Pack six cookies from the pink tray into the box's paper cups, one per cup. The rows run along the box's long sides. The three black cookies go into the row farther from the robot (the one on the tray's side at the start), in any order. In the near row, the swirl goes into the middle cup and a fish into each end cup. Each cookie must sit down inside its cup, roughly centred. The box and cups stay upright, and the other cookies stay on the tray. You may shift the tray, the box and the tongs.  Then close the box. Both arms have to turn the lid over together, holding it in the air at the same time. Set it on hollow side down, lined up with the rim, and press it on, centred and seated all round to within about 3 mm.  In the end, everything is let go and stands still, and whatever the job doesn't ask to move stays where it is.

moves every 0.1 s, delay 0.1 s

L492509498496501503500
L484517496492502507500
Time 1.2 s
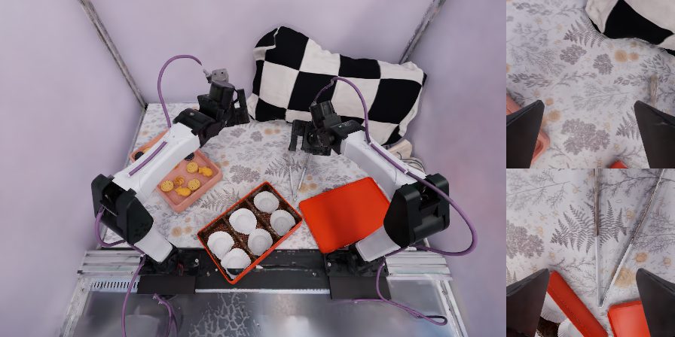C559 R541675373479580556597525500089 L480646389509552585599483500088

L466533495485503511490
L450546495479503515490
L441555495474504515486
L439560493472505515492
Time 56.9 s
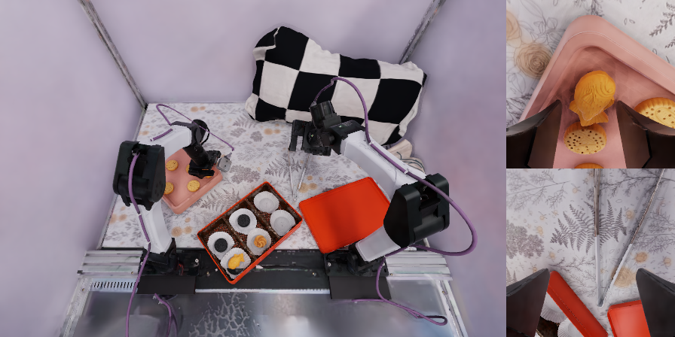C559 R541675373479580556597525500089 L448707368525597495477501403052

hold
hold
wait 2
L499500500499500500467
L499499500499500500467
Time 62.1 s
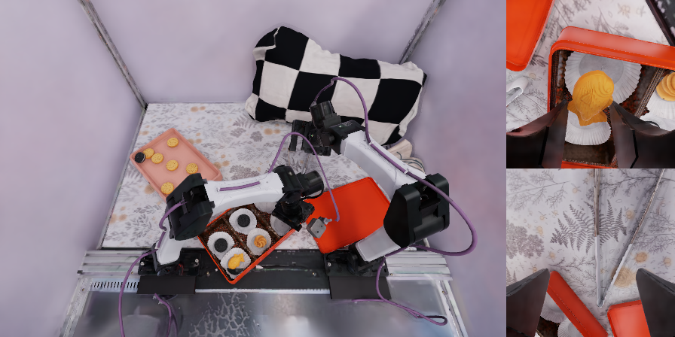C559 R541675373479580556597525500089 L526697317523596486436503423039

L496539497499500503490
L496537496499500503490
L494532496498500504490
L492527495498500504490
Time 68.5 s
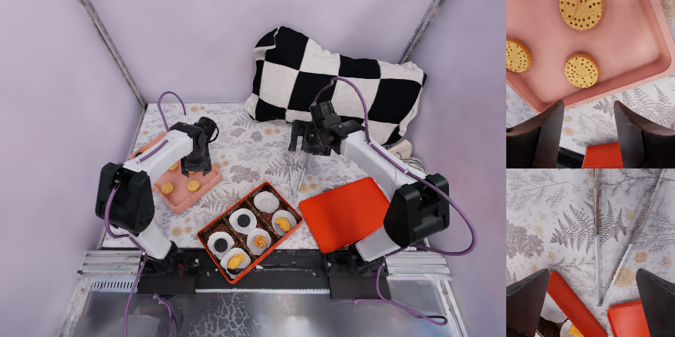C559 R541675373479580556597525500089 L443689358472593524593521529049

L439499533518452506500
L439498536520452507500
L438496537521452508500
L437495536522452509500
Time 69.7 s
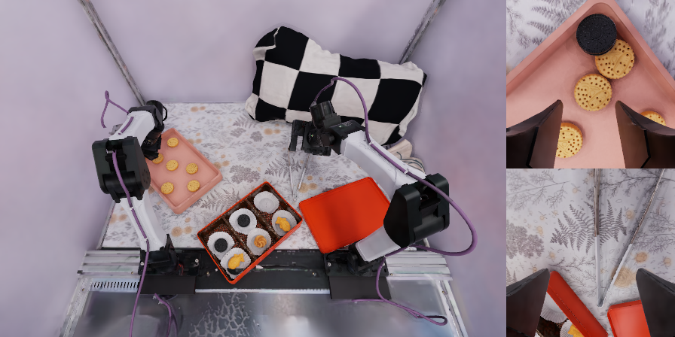C559 R541675373479580556597525500089 L392694385438578503489487599051

L482497504504491508500
L486495501502495507500
L487494500501496506500
L488495500501497506500
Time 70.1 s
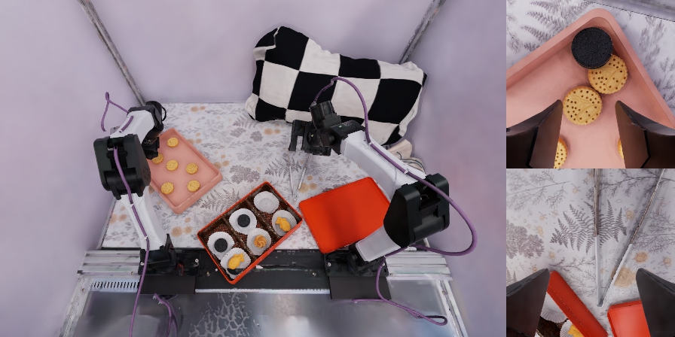C559 R541675373479580556597525500089 L391695386436577502484484597051

L488496499500497506500
L489497499500498505500
L492498499499499504500
L496499500
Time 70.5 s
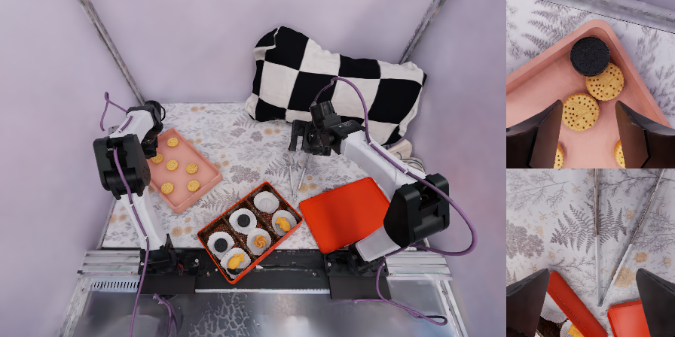C559 R541675373479580556597525500089 L388694386433575502483482597051

hold
hold
hold
L502501500
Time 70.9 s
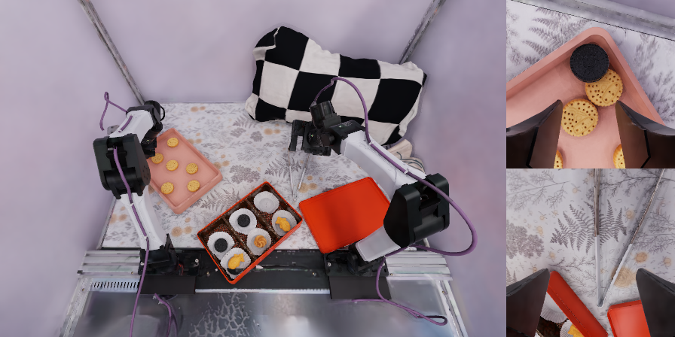C559 R541675373479580556597525500089 L387694386432573501482482597051

L502501500
L502501500
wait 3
L500502501501501499500
L498504503502502499500
L496506503502503499500
L495509502502505499500
L493512499501505499500
L493511499501505499500
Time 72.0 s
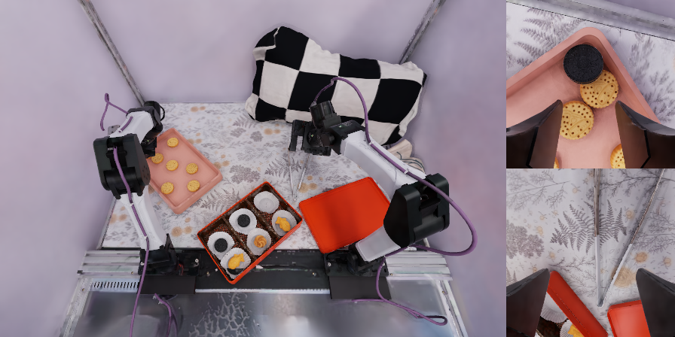C559 R541675373479580556597525500089 L386695387431573503485481597051

L493507501503505499500
L493506502504505498500
L494505501504505498505
L494503501504505498505
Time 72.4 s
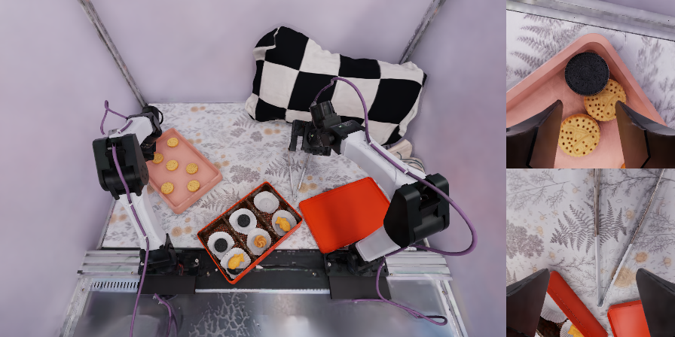C559 R541675373479580556597525500089 L383701386431572505488482598052

L493502502504504498500
L492503503504504498500
L490504503504503498500
L489507502503502498500
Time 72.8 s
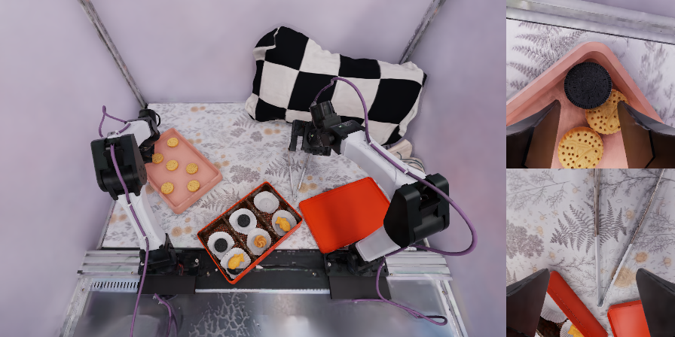C559 R541675373479580556597525500089 L380703387431572507490481598055

L492507500502502497500
L495508499501501497500
L499509498500502497500
L502509498500502497500
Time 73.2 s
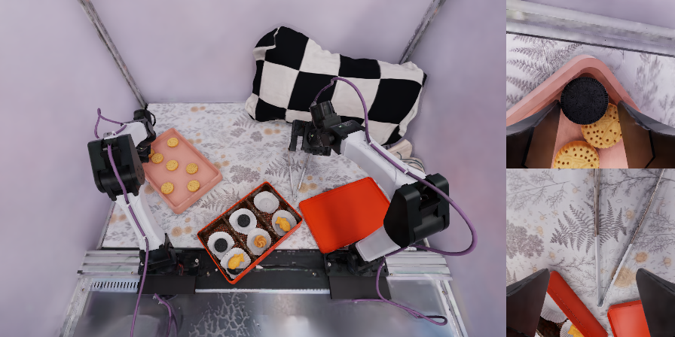C559 R541675373479580556597525500089 L378703387431572509490479597055

L503509498500502497500
L503509497499501497500
L503509497499501497500
L503508497499501497500
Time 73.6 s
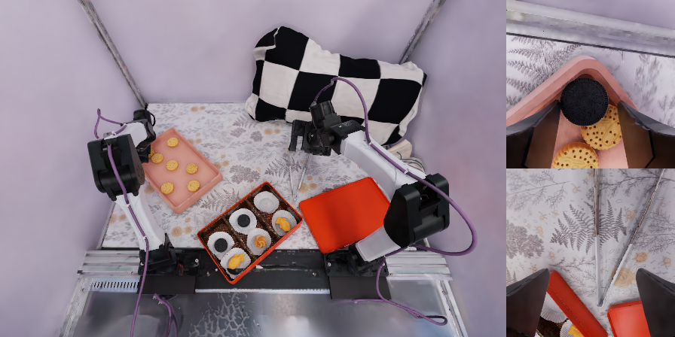C559 R541675373479580556597525500089 L377703388431572509490478597055

L503508497499501497500
L502506497
L500504499
L500502499
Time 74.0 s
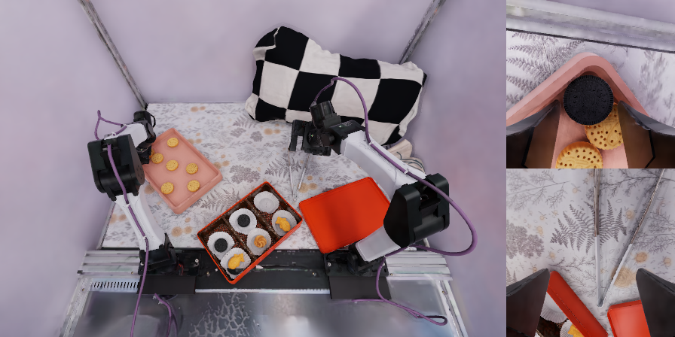C559 R541675373479580556597525500089 L378705387432573509490479597055

L501502499
L501502499
L501502499
L500502499
L500502498
L501502499
L501502498
L500502499
L500502499
L501502499500500499473
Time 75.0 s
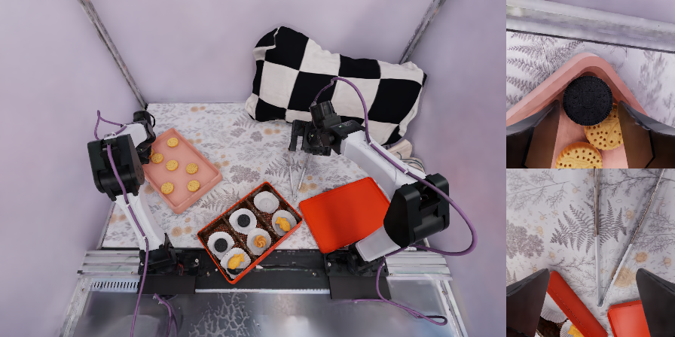C559 R541675373479580556597525500089 L378705387432573509491479597055

L501502499500500499473
L501502497499500500480
L501502495498500500484
L501502495498500500484
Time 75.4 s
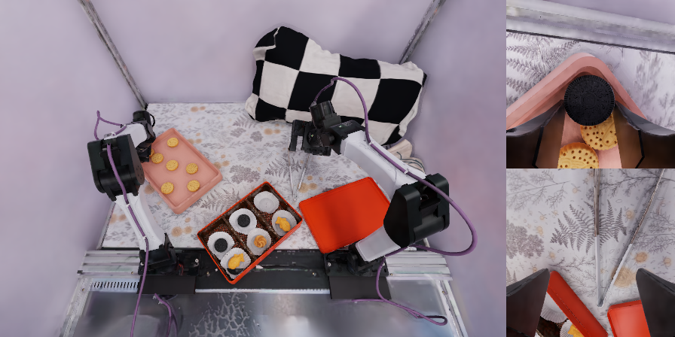C559 R541675373479580556597525500089 L378704388433573511491477597045

L501502495498500500484
L507497492497500499490
L513492489495501499490
L529474486494508498490
L544457482492516498490
L566449476492528498490
L577443480495537499490
L582452479498541500490
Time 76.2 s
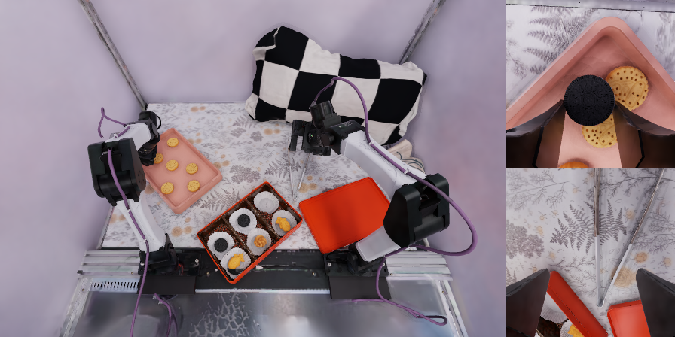C559 R541675373479580556597525500089 L390700381438577512504488599045

L583465479499542501490
L583479476498541501490
L584484477498541501490
L584482481500541501490
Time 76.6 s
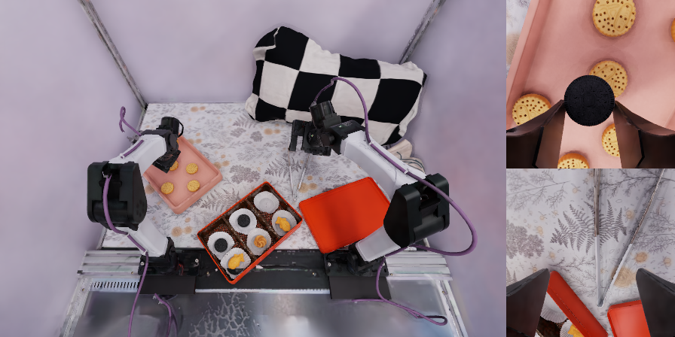C559 R541675373479580556597525500089 L416694369449581529544495590045

L584480481502541501490
L584480480502540501490
L584481478502540501490
L585482477501540501490
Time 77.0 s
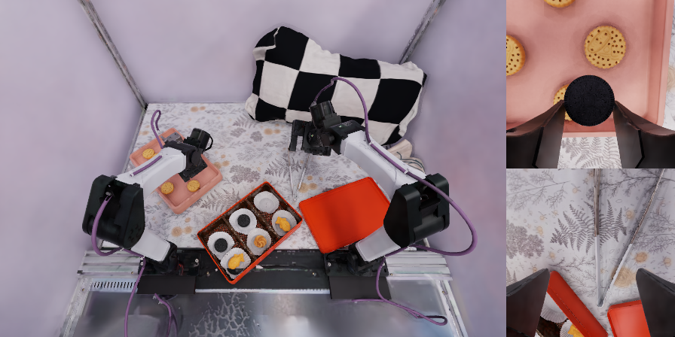C559 R541675373479580556597525500089 L442694361465583544577500563045

L584484474500540501490
L584484473500541501490
L586483474501541501490
L590482477502542500490
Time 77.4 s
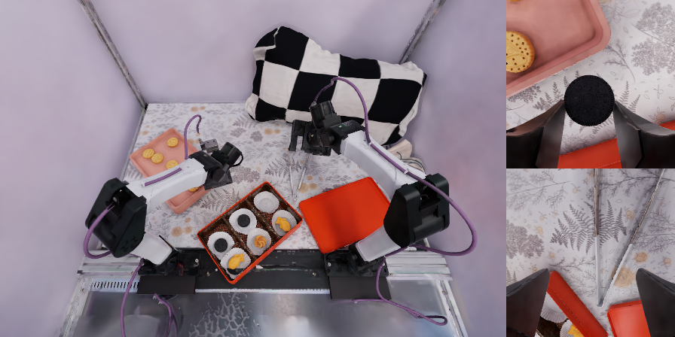C559 R541675373479580556597525500089 L470694348485585550598505520045

L595481479502542499490
L595485479503542499490
L596488479503541498490
L579491484504533497490
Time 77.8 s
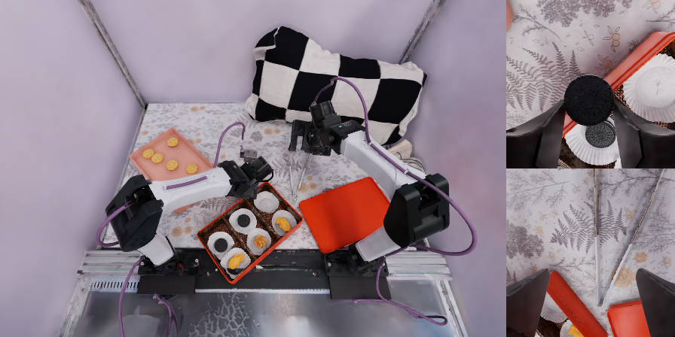C559 R541675373479580556597525500089 L491695340501587549598509483045

L565492489504525495490
L543492494503515494490
L530492497502509494490
L524491498502506494490
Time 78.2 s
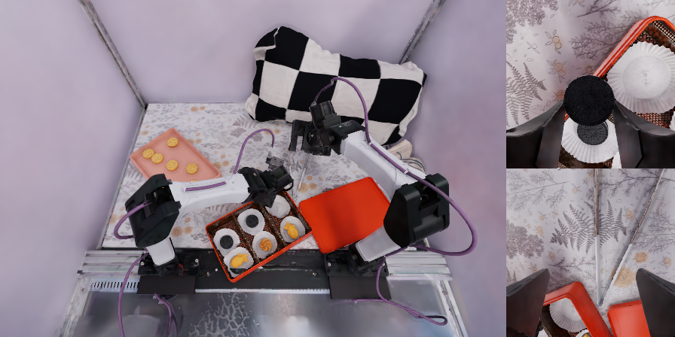C559 R541675373479580556597525500089 L505695336510586549592511462045

L523491499502505494490
L522491499502504493490
L523491499501504493490
L521492499501503494490
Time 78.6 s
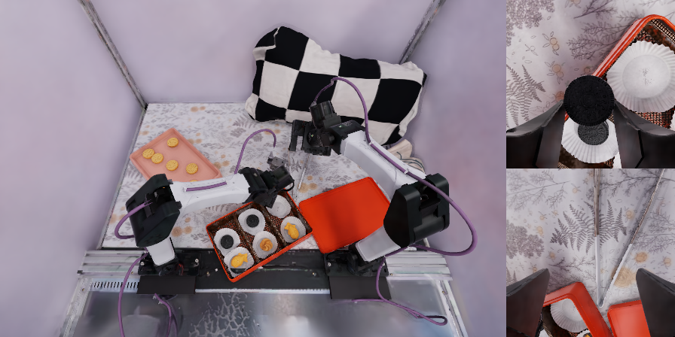C559 R541675373479580556597525500089 L506695336512586549591511460045

L516492500502502495490
L511492502502501496490
L507492502502500496490
L504492503502499497490
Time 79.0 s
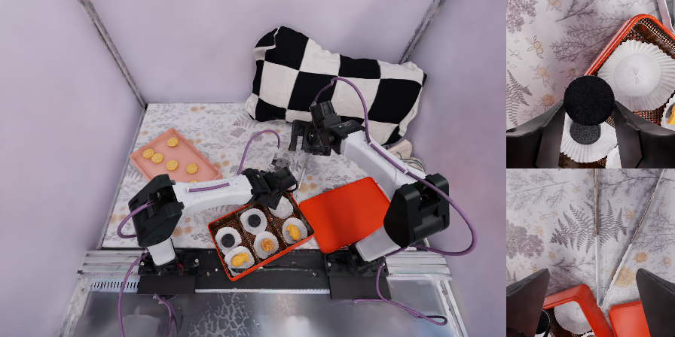C559 R541675373479580556597525500089 L510695335516586548590507457045

L502492505502499498490
L500493505502498499490
L500493504
L499494504
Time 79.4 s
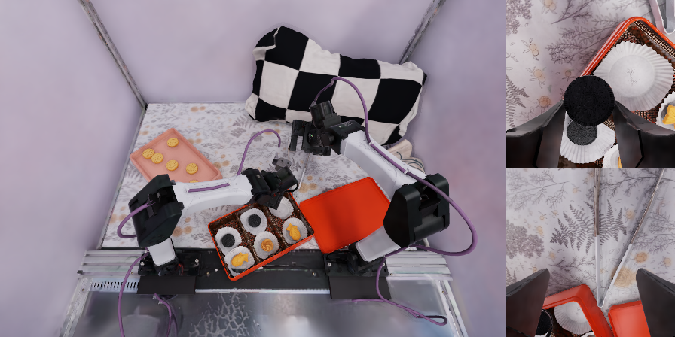C559 R541675373479580556597525500089 L511695335518586548590506456045

L497496503
L497497503
L496498502
L497498502
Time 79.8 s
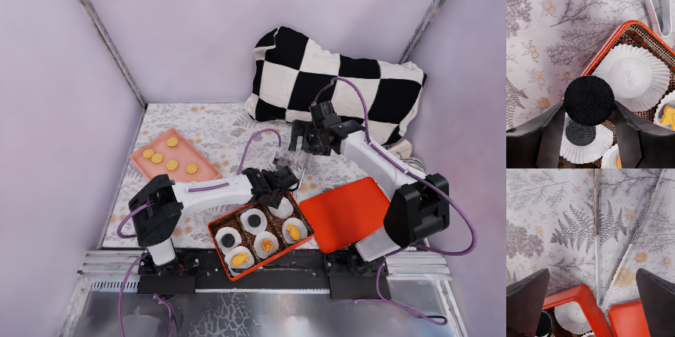C559 R541675373479580556597525500089 L511694335518586548590505456045

L497498501
L497498500
L498499500
hold
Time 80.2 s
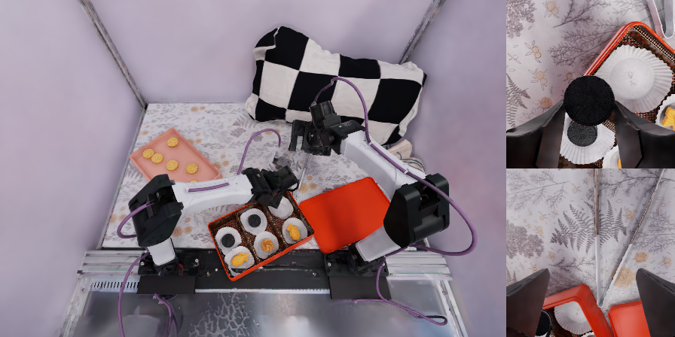C559 R541675373479580556597525500089 L511694335517585549590506457045

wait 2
L500495498
L500492497500500500490
L505488496
L511485495
